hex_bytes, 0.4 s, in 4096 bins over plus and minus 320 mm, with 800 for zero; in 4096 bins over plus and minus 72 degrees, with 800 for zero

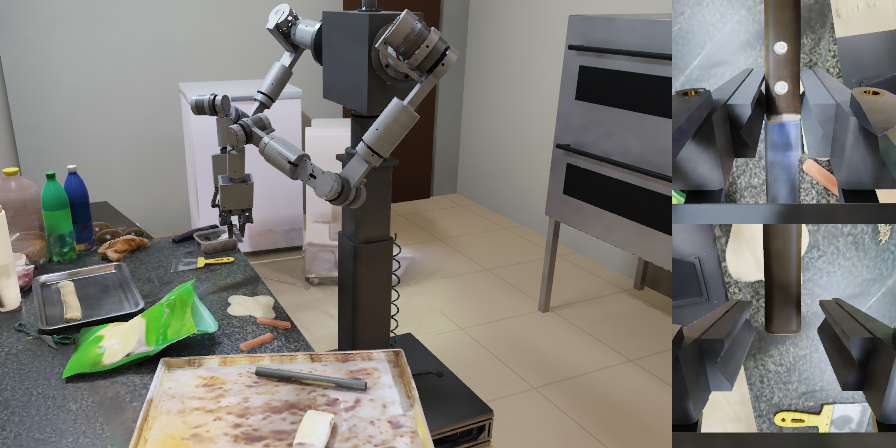R -314 639 1781, 4 99 -12, -96 0 -27, 40. L -290 645 1699, -11 90 41, 97 0 26, 19. Base. Camera 890, 0 34 94, 100 0 0

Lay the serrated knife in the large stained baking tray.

7BF80177980480680B7117D08077928017FE7FEFFF800800800
